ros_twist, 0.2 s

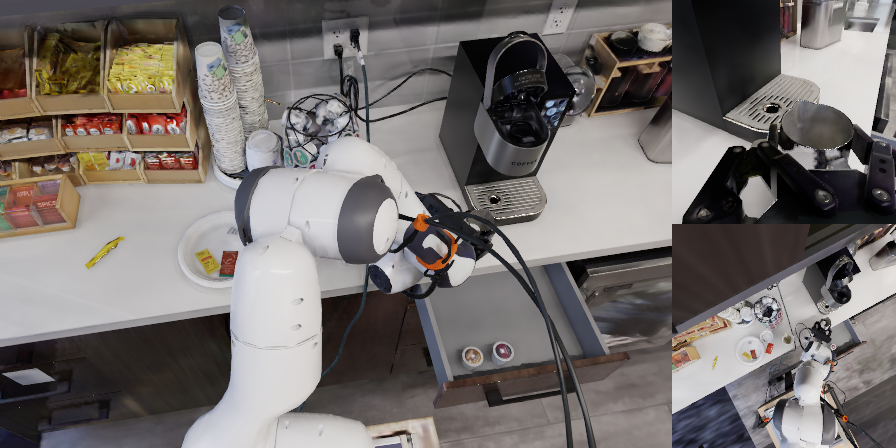R 507 -480 97, 51 -81 -29, -85 -53 -1, 69. Camera -147 -64 1078, 58 -6 -81, -12 -99 -1

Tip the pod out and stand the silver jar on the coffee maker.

twist: {linear: {x: 0.000, y: 0.000, z: 0.003}, angular: {x: 0.00, y: 0.00, z: 0.00}}
gripper: {position: 0.029}
